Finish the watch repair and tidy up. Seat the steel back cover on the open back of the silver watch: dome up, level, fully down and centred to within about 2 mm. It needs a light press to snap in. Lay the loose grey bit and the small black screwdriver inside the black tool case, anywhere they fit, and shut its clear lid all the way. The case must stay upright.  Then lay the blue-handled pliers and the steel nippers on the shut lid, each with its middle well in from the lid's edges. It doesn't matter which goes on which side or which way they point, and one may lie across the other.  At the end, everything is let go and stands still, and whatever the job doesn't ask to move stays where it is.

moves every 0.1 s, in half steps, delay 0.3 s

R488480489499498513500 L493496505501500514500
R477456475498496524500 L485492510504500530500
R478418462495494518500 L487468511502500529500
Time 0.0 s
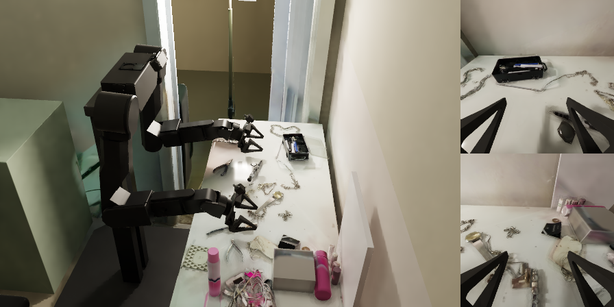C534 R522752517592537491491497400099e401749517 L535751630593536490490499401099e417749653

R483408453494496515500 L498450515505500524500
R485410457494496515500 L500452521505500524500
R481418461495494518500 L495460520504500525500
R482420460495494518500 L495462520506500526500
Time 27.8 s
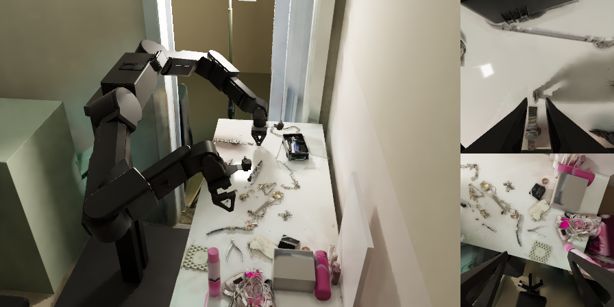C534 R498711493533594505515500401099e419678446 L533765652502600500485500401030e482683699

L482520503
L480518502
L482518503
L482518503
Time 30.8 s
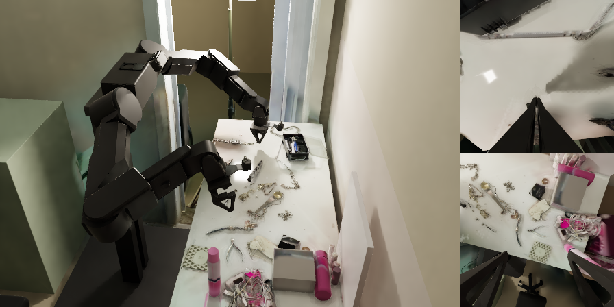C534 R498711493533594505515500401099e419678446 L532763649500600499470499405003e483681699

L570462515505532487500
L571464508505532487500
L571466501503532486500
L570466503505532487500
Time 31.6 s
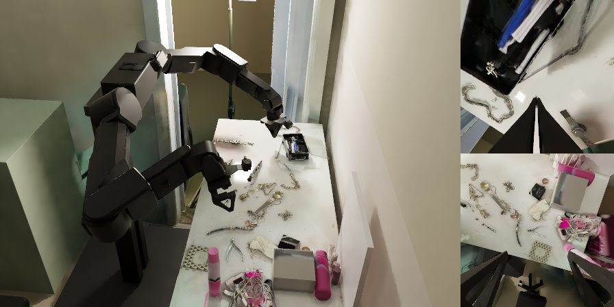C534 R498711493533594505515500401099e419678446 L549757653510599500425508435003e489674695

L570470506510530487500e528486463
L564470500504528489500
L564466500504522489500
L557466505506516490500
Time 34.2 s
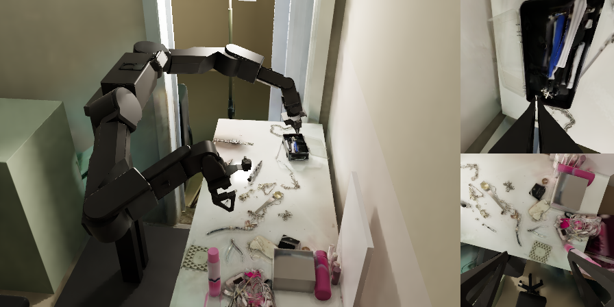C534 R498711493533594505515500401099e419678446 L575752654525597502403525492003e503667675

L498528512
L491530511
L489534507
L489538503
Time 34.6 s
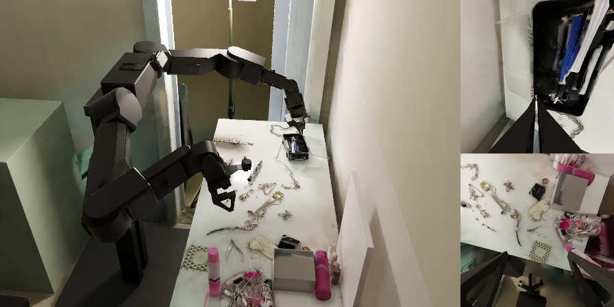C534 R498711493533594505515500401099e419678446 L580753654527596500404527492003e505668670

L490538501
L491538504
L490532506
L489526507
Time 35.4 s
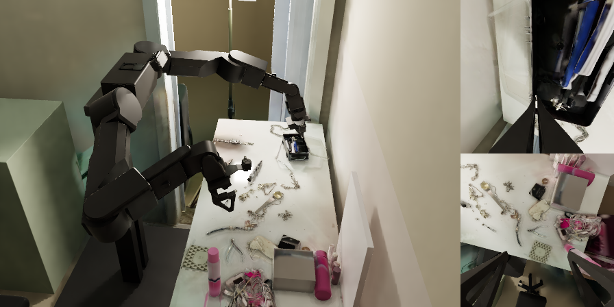C534 R498711493533594505515500401099e419678446 L581758654527596501404526492003e507670666

L489516503
L495510501
hold
hold
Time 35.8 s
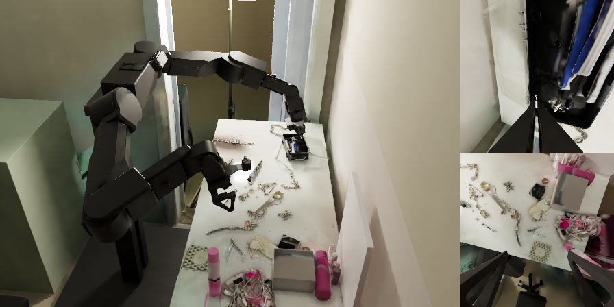C534 R498711493533594505515500401099e419678446 L580759655525597501404525492003e507671666

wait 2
L500500500500502500510
L498500499500502500510
L501500498501500498506
hold
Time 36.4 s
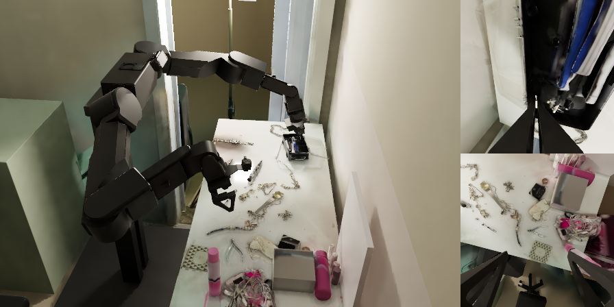C534 R498711493533594505515500401099e419678446 L579760655525597501404525492005e507671666

L498500496
hold
L493480500
L488462500
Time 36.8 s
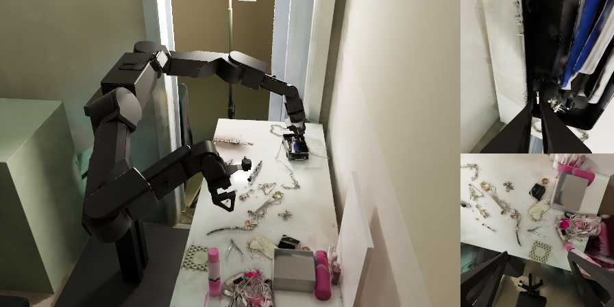C534 R498711493533594505515500401099e419678446 L580760656526597502404526492012e506671666

L481448489497504501500
L481438489
L478450462498506496500
L467470442497510498500
L456486431497512501500
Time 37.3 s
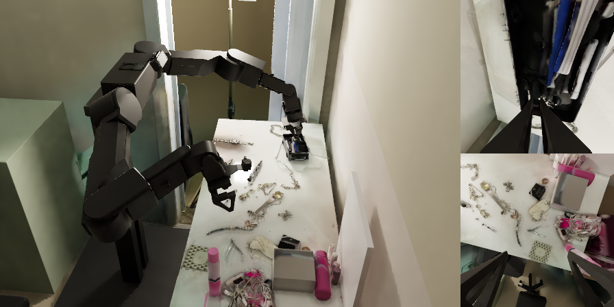C534 R498711493533594505515500401099e419678446 L575759654522597504403523493012e505670670

L471490458497508501500
L467498465498508503500
L461502464501504503500
L450502446500508504500e489520515
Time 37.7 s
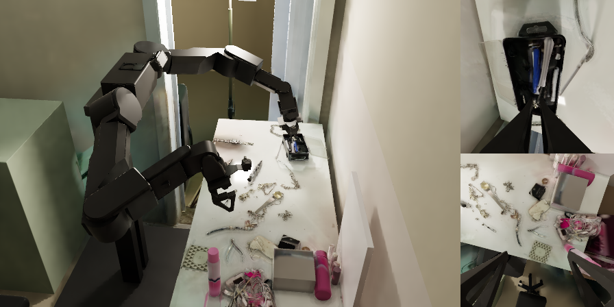C534 R498711493533594505515500401099e419678446 L569753643523597502403523497012e502669676

L462500462498508503500e490516513
L466500460496506502500
L462496458499504502500
L450500442498510503500
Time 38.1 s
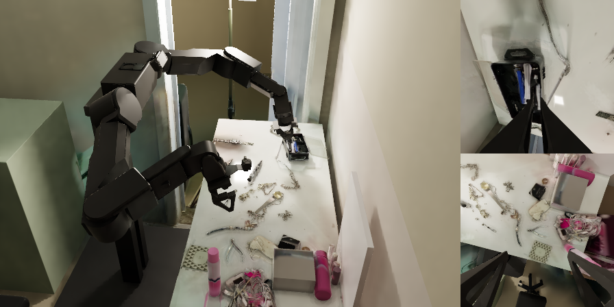C534 R498711493533594505515500401099e419678446 L562754635520598503402520502012e502671677

L463502460498508503500
L465500457498508503500
L460500449501506503500
L448502429500512504500
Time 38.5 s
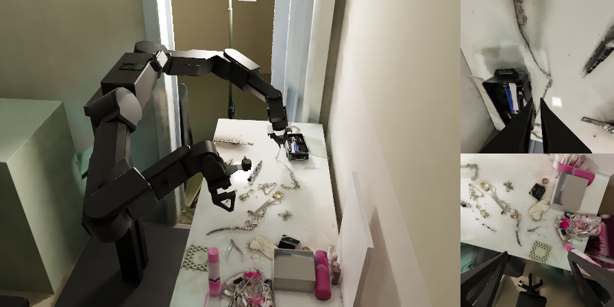C534 R498711493533594505515500401099e419678446 L555754627518598502402518505012e501673677

L460502440497512505500
L462500441496510502500e504520484
L458500444501506503500e502524485
L443504426497512505500
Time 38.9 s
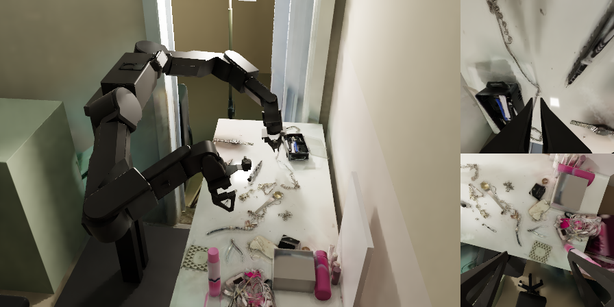C534 R498711493533594505515500401099e419678446 L549755621516599503401516506012e502674676

L462498437495512504500
L466494443496510502500
L464498447499506502500
L447500428497510505500
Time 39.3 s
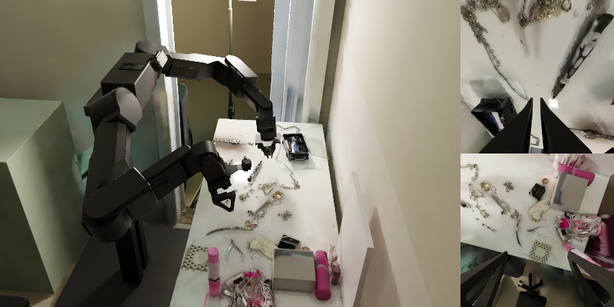C534 R498711493533594505515500401099e419678446 L540756610513599502402513512012e503679672

L456500440498512503500
L459498447498510503500
L460500449501508503500
L445504432498512503500e515500453
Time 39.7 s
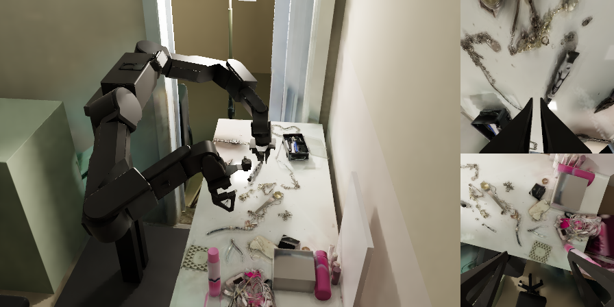C534 R498711493533594505515500401099e419678446 L534757600511599502402511515012e504681668

L456502445498510503500e515490462
L461496455501512503500
L470488451500508500500
L458488432497510501500
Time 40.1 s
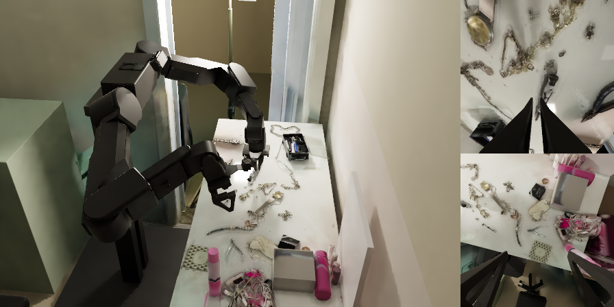C534 R498711493533594505515500401099e419678446 L528758592509600501402509517012e506683662

L465490445496510502500e514484455
L462494453499510502500e514482455
L469492457504510498500
L458486432499512502500
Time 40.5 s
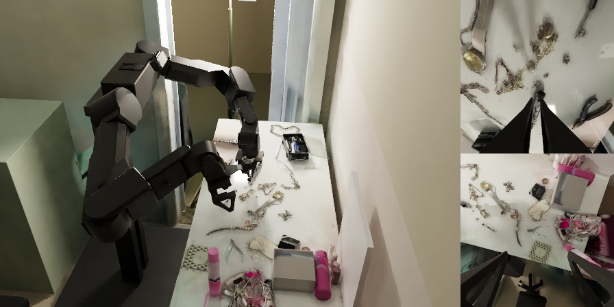C534 R498711493533594505515500401099e419678446 L519759581506600500403505523012e507684654

L468488447497510501500
L469494454499508502500e509482452
L462498453501506503500e508480445
L462492441501512498500
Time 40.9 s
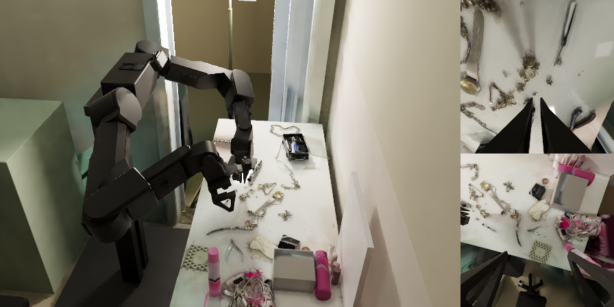C534 R498711493533594505515500401099e419678446 L513759574504600501404503526012e509684647

L476486449498510499500
L485490466
L490494473501502498500e505476464
L481494468e504474456
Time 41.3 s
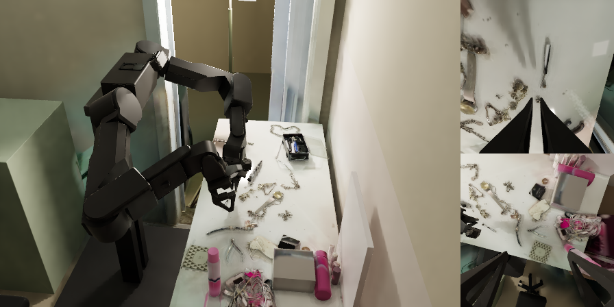C534 R498711493533594505515500401099e419678446 L504761564501600501405501531012e510683637

L493490473500506496500
L499490478
L502492485501502498500
L499494486e503476474
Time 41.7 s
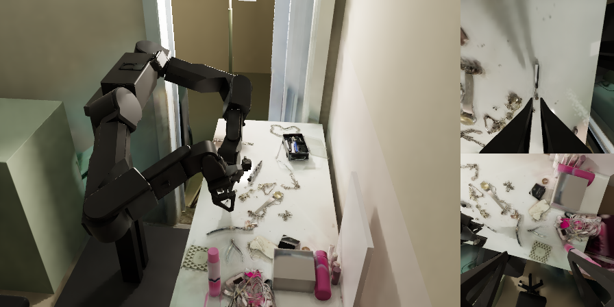C534 R498711493533594505515500401099e419678446 L498761557499600500406499534012e510682629

L502494485e502474471
L510490487501502494500
L506490485
L508492491
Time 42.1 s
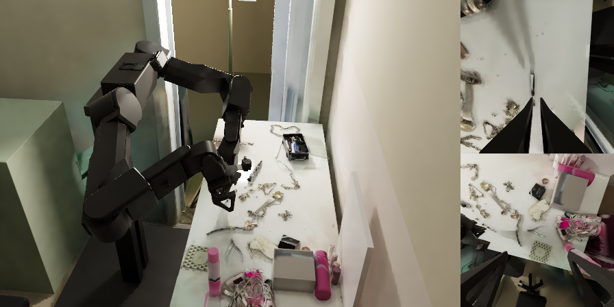C534 R498711493533594505515500401099e419678446 L495761555497600499407498536012e510681626

L510494494
L511494497e501482489
L513494498e501482489
L515490497
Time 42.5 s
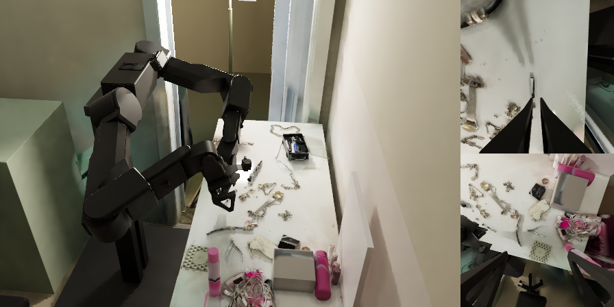C534 R498711493533594505515500401099e419678446 L494760553498600499407499536012e510680624

L516490496
L512492495
L506496497
L505498499
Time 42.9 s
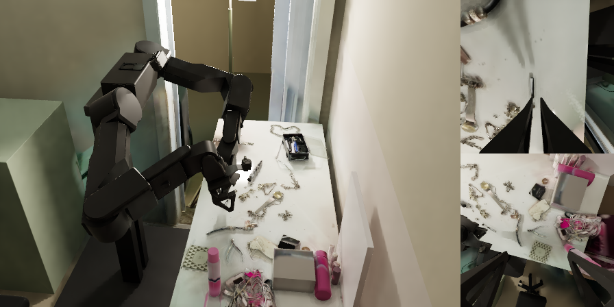C534 R498711493533594505515500401099e419678446 L494760553498600499407499536012e510679623

hold
hold
hold
hold
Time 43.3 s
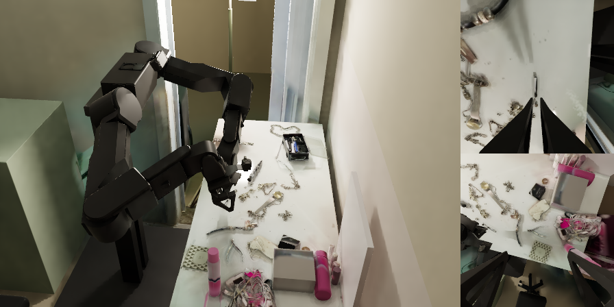C534 R498711493533594505515500401099e419678446 L496760552499600499407500536012e510678622

hold
L503516499502504501519
L504528498502504501519
L505532499500502500510
L502528501
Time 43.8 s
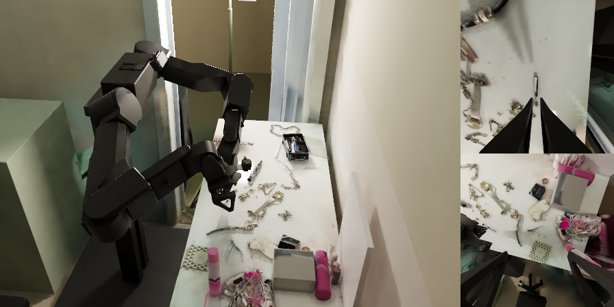C534 R498711493533594505515500401099e419678446 L496760552499600499407500537016e510678622

L494528503
L489528503
L487526502
L487526502
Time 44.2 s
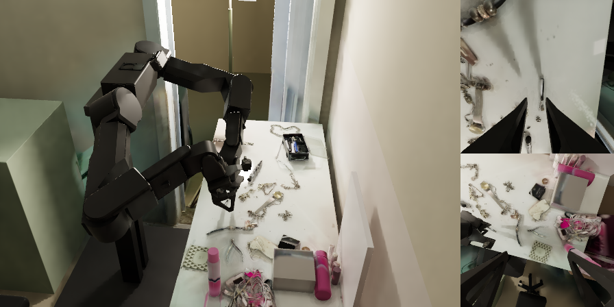C534 R498711493533594505515500401099e419678446 L499763552501600499408501538030e510678621

L487526502
L486524501
L486522501e493530505
L487516502e494528506
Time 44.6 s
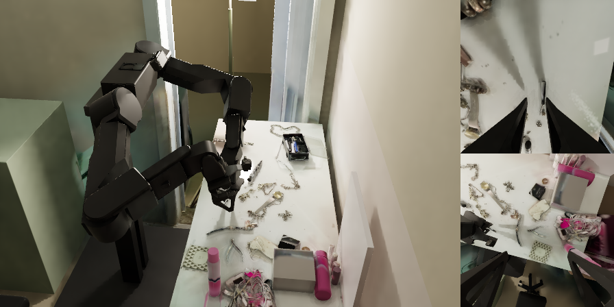C534 R498711493533594505515500401099e419678446 L499766552501600499408501538030e509680620

L484514500
L490508501
L492508502
L492508502
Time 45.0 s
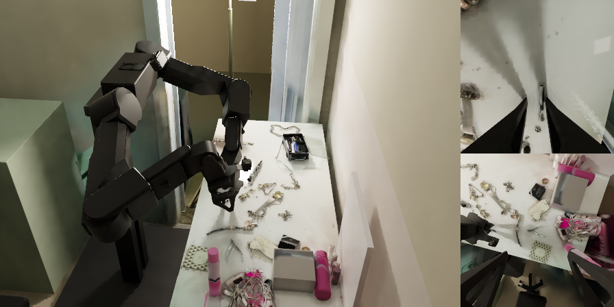C534 R498711493533594505515500401099e419678446 L498768552501600500408501539030e509682620

L492508502
L494508503
L495508504
L495508504
L494506503
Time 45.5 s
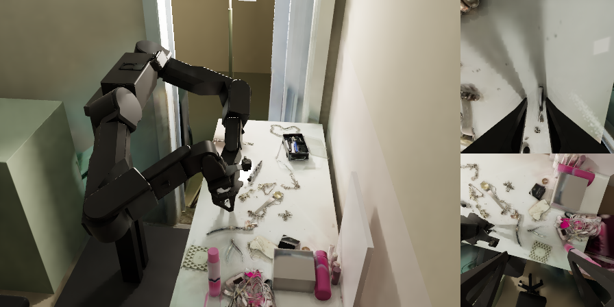C534 R498711493533594505515500401099e419678446 L498768552500600499408500539030e509683620

L495504501
L493504500
L495504501
L495504501
L495504501
L495504501
L495504501
L495504501
L495504501
L495504501
L495504501502500501477
L495504501502500501477
L496504502502500501489
L500504504
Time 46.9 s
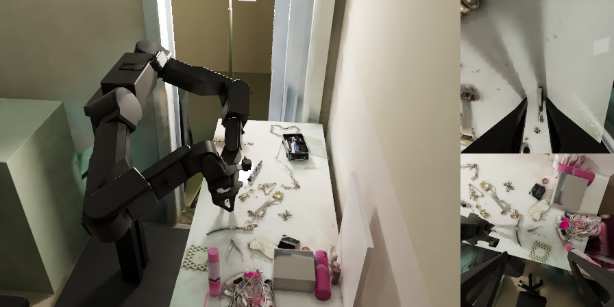C534 R498711493533594505515500401099e419678446 L497768551500600499408500539024e509683620

L500504504
L501504505
L501484505
L501464505
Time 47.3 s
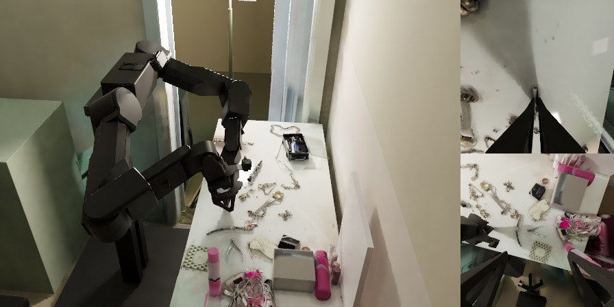C534 R498711493533594505515500401099e419678446 L497768551499600499408500539006e509684620

L520454521499498497500
L545448537497496494500
L554452538498494492500
L559460538498494492500
L553466537497494494500
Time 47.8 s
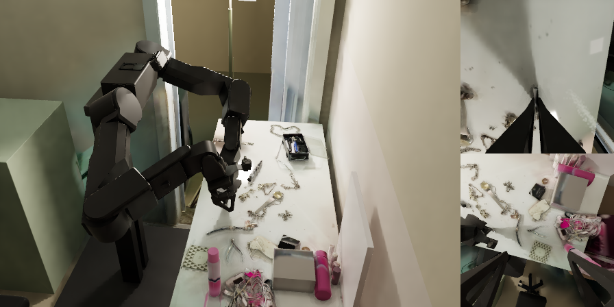C534 R498711493533594505515500401099e419678446 L497767554498600501407498538006e509683622

L563466550496492491500
L555466536498494492500
L552464534498496492500
L556466534496496491500
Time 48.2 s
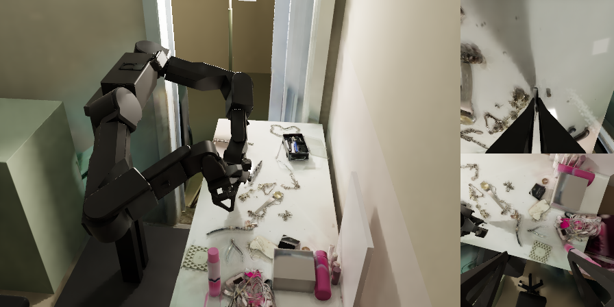C534 R498711493533594505515500401099e419678446 L506764563501600502405500532006e511679630

L571464552497490489500
L561466542499492490500
L558466535498494492500
L561466535496494491500
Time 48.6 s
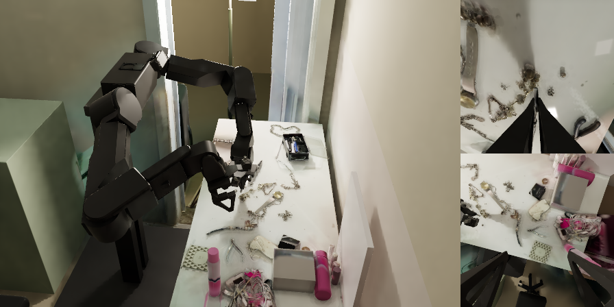C534 R498711493533594505515500401099e419678446 L513763571503600502404502529006e511676638

L579464555498488487500
L571466545500488488500
L569466540500490488500e497482537
L568466539497492489500e494482538
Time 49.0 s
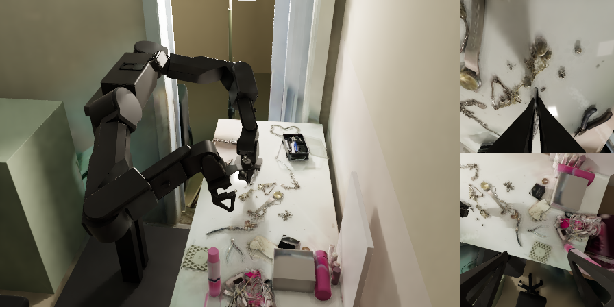C534 R498711493533594505515500401099e419678446 L520762579504600501403504526006e511674645

L577468555496486491500
L562474549500490491500
L565470544499490490500
L568464541497492489500
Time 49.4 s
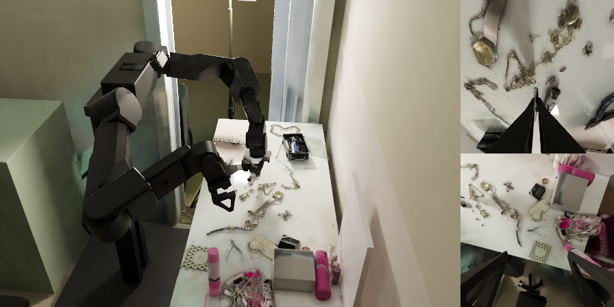C534 R498711493533594505515500401099e419678446 L529760587508600500402508521006e510672651

L584462559501488487500
L571464550500488488500
L567464543499490490500e494482527
L568464546497492489500
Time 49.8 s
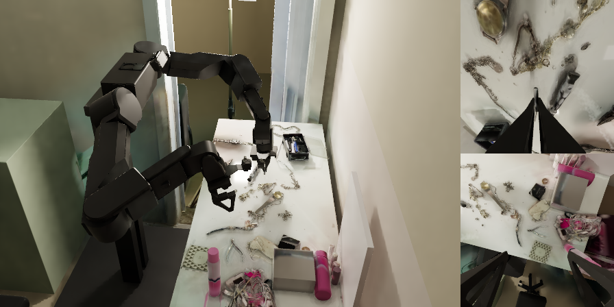C534 R498711493533594505515500401099e419678446 L537760595510600501402510517006e510671656

L578466556495484488500
L559470550500488491500
L561468546500490491500
L566462545497492489500
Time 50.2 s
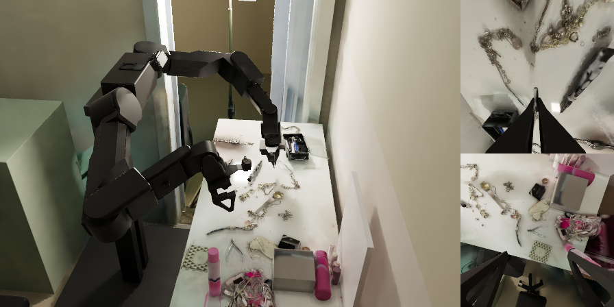C534 R498711493533594505515500401099e419678446 L546758604513599500402513512006e509669660

L581458560498488487500
L567458552500488488500
L568462550500488488500
L567464548497490489500
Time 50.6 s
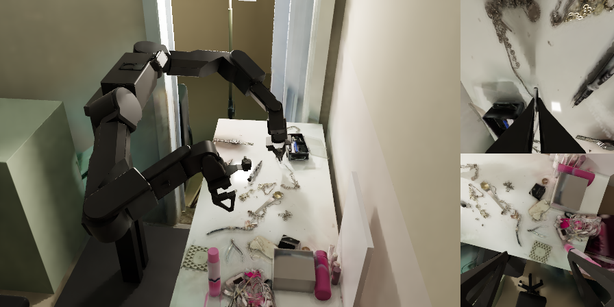C534 R498711493533594505515500401099e419678446 L554758612515599500401515507006e508669662

L577460558500486488500
L565460547500490488500
L562458537500492488500e500486504
L550462529499494490500
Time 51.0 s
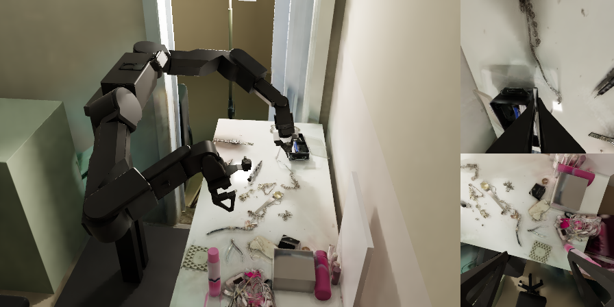C534 R498711493533594505515500401099e419678446 L562758621518598501402518502006e508668663

L548468521496490491500
L537474519499494495500
L533476514499496495500
L531474506500498493500
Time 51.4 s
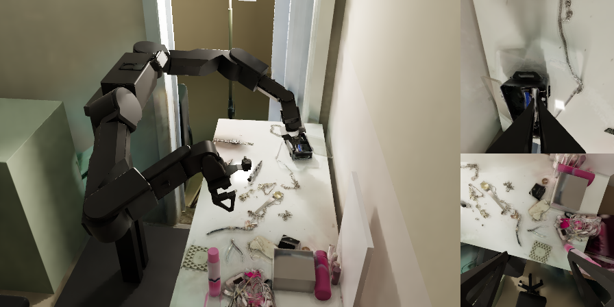C534 R498711493533594505515500401099e419678446 L571755629522598502402522497006e508667664

L525474496497500494500
L525474493497500494500
L526474494
L526474494
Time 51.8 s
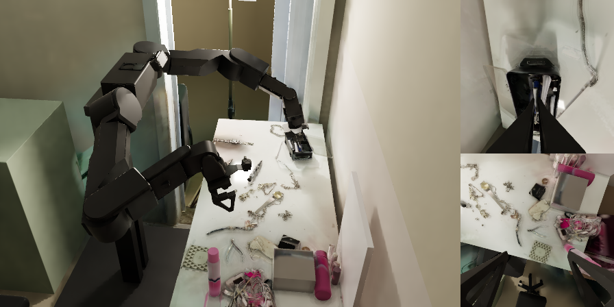C534 R498711493533594505515500401099e419678446 L574755634523597502403523493006e508667664

L524474491
L519476488
L515476486
L513476485
